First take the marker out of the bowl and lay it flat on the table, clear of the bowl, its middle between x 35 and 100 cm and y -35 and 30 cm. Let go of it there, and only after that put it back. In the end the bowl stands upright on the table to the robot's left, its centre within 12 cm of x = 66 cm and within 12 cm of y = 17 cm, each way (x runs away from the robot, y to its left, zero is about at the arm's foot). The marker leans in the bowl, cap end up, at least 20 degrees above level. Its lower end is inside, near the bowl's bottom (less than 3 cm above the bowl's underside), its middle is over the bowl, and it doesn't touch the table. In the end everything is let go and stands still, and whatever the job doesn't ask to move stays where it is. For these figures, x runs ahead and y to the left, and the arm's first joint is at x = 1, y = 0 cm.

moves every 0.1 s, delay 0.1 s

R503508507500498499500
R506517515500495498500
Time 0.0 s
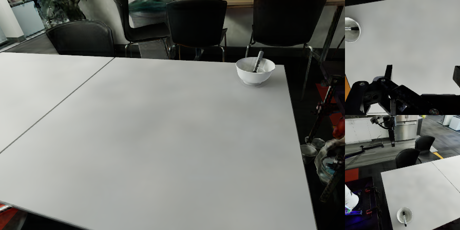C537 R535479341501599513456512411088e655409330

R511533530501489495500
R515546543501483493500
R518558555501476490500
R521565561502471488500
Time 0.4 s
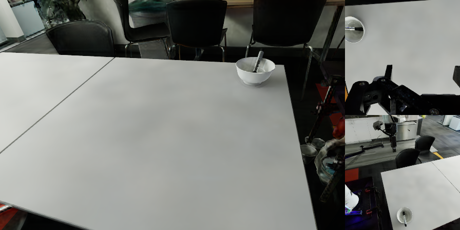C537 R539488348506599513466514407088e654409331

R522567562502466486500
R522566560502463485500
R520564557501462485500
R519561555501461484500
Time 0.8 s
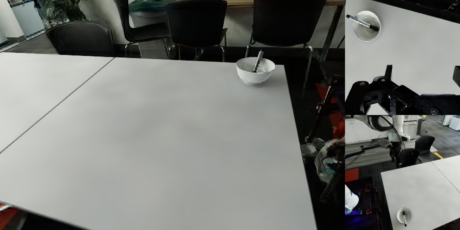C537 R547511369517597519505519402088e648409335

R518560555501461484477
R518560555501461484477
R518562556501461484481
R519564556501461484492
